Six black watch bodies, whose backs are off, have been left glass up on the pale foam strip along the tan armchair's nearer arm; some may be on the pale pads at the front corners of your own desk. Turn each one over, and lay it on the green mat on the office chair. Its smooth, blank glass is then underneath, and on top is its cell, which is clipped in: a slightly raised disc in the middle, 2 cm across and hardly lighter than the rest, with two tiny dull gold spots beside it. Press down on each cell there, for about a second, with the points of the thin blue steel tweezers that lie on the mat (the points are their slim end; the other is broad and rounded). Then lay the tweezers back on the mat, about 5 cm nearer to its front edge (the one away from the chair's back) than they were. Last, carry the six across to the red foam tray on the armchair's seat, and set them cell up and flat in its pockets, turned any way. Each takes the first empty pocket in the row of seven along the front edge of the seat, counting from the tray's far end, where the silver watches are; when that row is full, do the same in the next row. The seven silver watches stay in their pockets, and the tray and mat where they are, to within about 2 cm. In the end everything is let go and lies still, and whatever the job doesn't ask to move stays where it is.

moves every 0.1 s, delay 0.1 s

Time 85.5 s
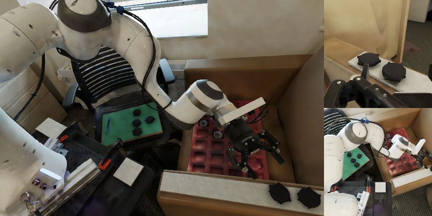C545 R553635309540520411409500459088e438544380

R498498503
R498498501
R497499499
R497500498
R497500498
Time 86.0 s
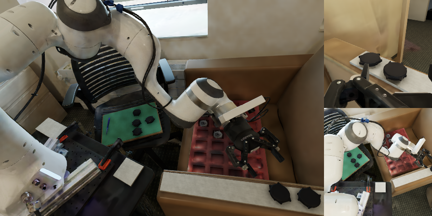C545 R553635310540521411409501460088e438544380

R497500498
R498499499
hold
hold
hold
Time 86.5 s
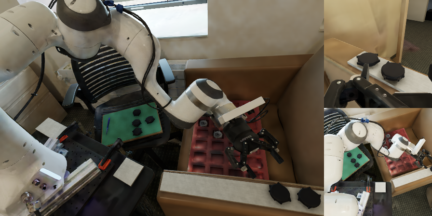C545 R552635309539521410408500460088e438544380

hold
hold
hold
R502499499
hold
hold
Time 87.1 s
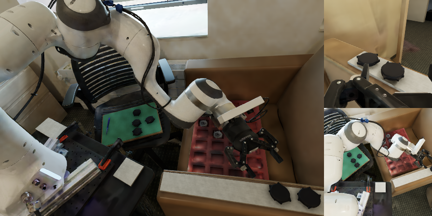C545 R552635309539520410408500460088e437544381

hold
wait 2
R504508493500500501494
R507514486500500501494
R511522477500500501487
R515529471500500500492
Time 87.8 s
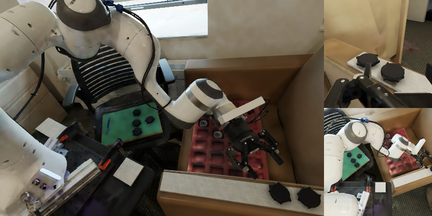C545 R552635308539521410408500460081e438544380

R517531471500500500488e525522472
R518531474499499500495e525522470
R516525484500499499495
R512518493
R509512500
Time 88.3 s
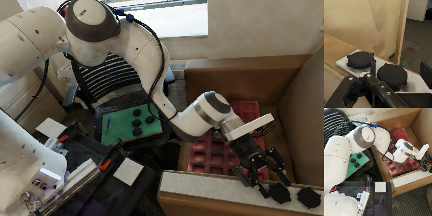C545 R555642298538522410408498460068e444548374

R507510503
R505509502499500498495e508503489
R504509500499500498495e509502488
R503508498499501498460
R502504497500501499460
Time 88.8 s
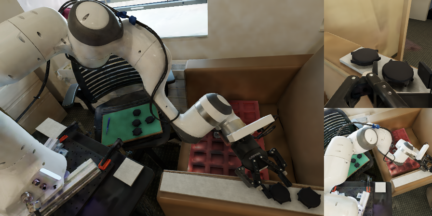C545 R557645299540521411409499459060e446548371

R502501498500501500460
R500500500499500500460
R496488505503500502460
R493476510506500503460e500457503
R481466517513501507460e496428505
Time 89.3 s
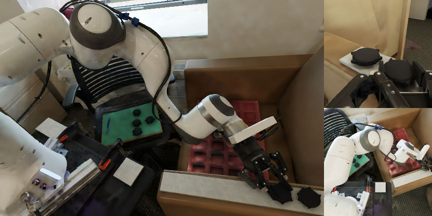C545 R558644298539521411408500460046e447546369

R468460522520502511490
R453469524525504515490
R441479525526504518490
R444491520521503516490
R441500520521502517490
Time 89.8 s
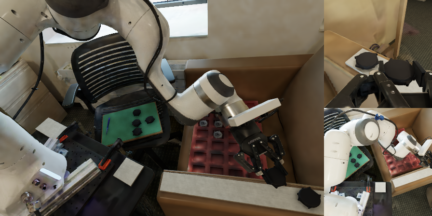C545 R551633306534542416407499462046e446524368

R440504519521502518490
R447505515518501516490
R446503517518501516490
R444503520519501517490
R449503518518501515490
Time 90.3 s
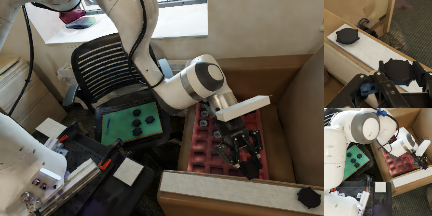C545 R539634312525559423408491463046e444508364

R447502520518501516490
R445502522519500517490
R448502520517499516490
R447502522517499516490
R445503523518498516490
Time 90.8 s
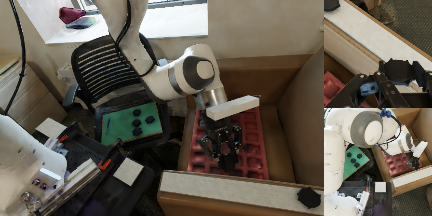C545 R524635319512575435410481461046e442496356

R446504523517498515490
R445504524517497515490
R444504525517497516490
R445504525516497515490
R445505525516496515490
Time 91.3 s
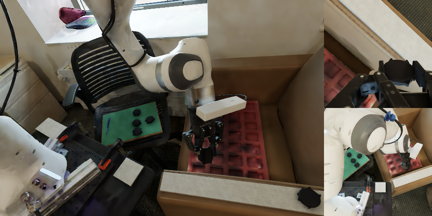C545 R509638329499586448415472455046e440488349

R444505525516496515490
R443505526516496515490
R455503518512497511490
R455503518511496511490
R453504520512496511490
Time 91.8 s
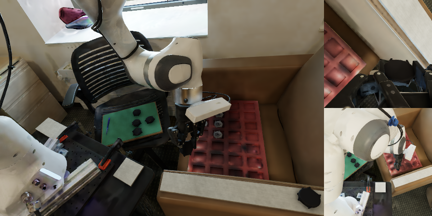C545 R497640337488591460421467448046e438485344

R448506525513496512490
R455505519511497510490
R455505520511496510490
R454506521511496510490
R451508525512495511490
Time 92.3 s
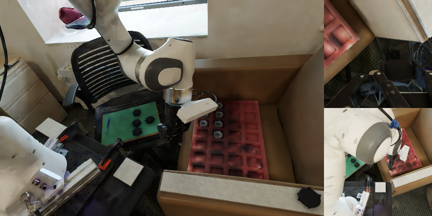C545 R485642347479593469428464441046e438483342

R458506519510496509490
R458507520511496508490
R457509521511497508490
R454511524512496508490
R461510519510497506490
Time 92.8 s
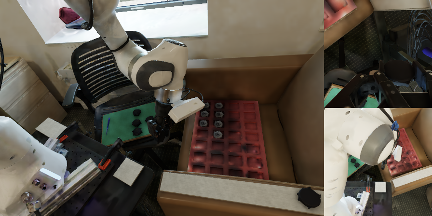C545 R471645358469593479436464432046e439483340

R461513520510497506490
R460516522511497506490
R458519526512497507490
R463518520510498506490
R464519521510498505490
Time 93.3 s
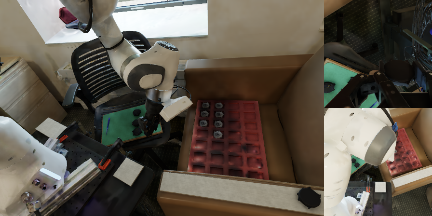C545 R460648369463592488442466426046e440485340

R463519523510498505490
R460521527511498505490
R465518521509498504490
R464520521509498504490
R464520522509499504490
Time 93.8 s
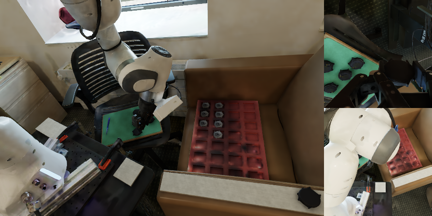C545 R451652378459591495446471421046e444489340

R461522526510499504490
R466520519509499503490
R466521520509499503490
R465522522509500503490
R463523526510500503490
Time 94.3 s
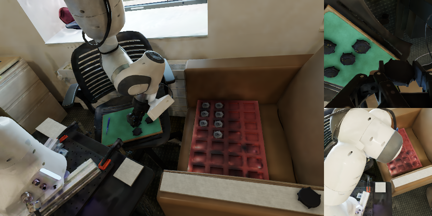C545 R441656389455589503449477417046e448494341

R468521520508500503490
R468522521508500503490
R468523523508500502490
R466524528509500503490
R470522522508500502490
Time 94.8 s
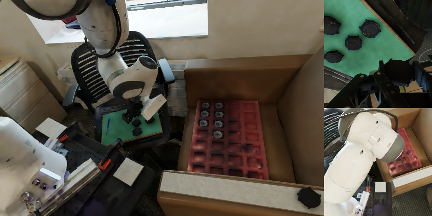C545 R432661401453588511451484414046e452502342

R469524522508501503490
R468525523508501503490
R465527526508500503490
R469524520507500503490
R469528520507500503490
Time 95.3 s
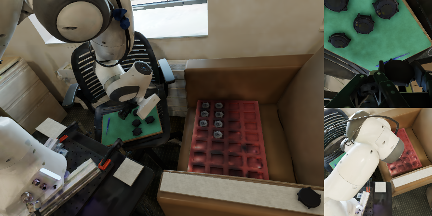C545 R423665413450584520451491413046e456512344

R468531521507500503490
R465534524507500503490
R469531518506500503490
R470539514505499503490
R471545512505499503490
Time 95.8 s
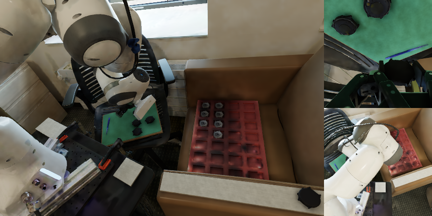C545 R415672424446579528450497413046e459527346

R471549511505499504490
R472546508504499503490
R475545504504499503490
R478541500503499503490
R480537497502499502490
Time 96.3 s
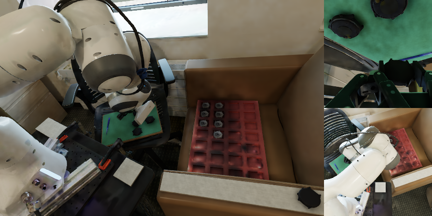C545 R411682430443575533450500413046e461541346

R481533494501498502490
R481529491500498502490
R481526489500497502490
R480524487500497503490
R479522486500497503490
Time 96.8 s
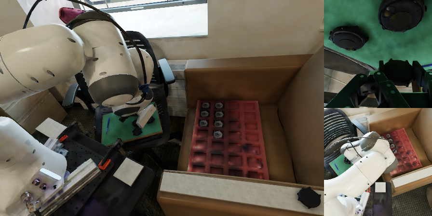C545 R411690433442573536449502414046e460550346

R479522486499497503490e496516505
R479520485499497503490e496514506
R479517485499497502490
R479514485499497502490
R478512485498497501490
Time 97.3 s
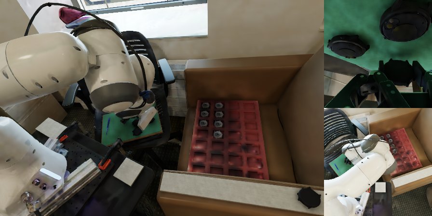C545 R411693433441572537449502414046e460554345

R478511484498497502490
R479511484498497502490
R481510485498497501490
R487508488498497500490
R491505490498498500490
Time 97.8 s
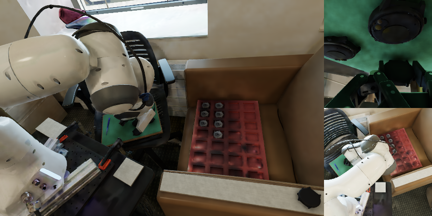C545 R408695432440571536450501414046e459556346

R491505491498498500490
R491505491498498500490
R491505491498498500490
R491505491498498500490
R491505491497498500490
R491505491497498500490
R491505491497498500490
R491505491498498500490
R491505491498498500490
R494504493498498500518
R496503496498498500518
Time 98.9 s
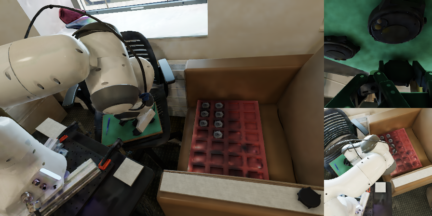C545 R408695432440571536450502414046e459556346

R496503495498498500518
R498502497498499499512
R504488498497500497507
R508474497496501495500
R519454490493503491511
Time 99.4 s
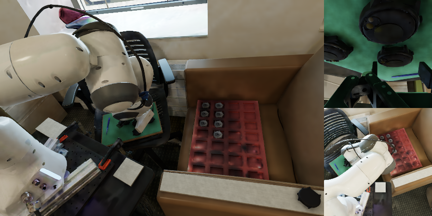C545 R405695431439571534451501413066e459554347

R529436483490503488506
R536436475488502488508
R540442469486501489500
R542453465486501489500
R532467468488501492500
